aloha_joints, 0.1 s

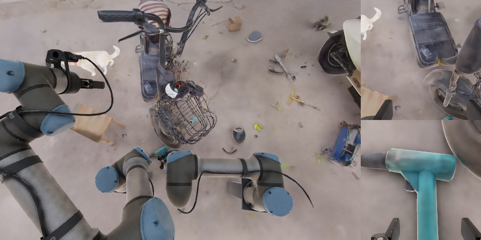R joints 6 -171 -101 14 73 54, 156 196 98, 29 24 -93, 64 -77 1, 77. L joints -46 -53 -109 -86 71 41, 373 430 909, 49 -1 -87, -2 -100 0, 88. Camera 72 9 1457, 31 8 -95, 11 -99 -5
[-0.810, -0.930, -1.905, -1.508, 1.244, 0.713, 1.00, 0.101, -2.982, -1.767, 0.253, 1.279, 0.940, 0.88]

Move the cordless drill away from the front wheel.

[-0.810, -0.930, -1.905, -1.508, 1.244, 0.713, 1.00, 0.094, -3.018, -1.725, 0.248, 1.277, 0.939, 0.87]
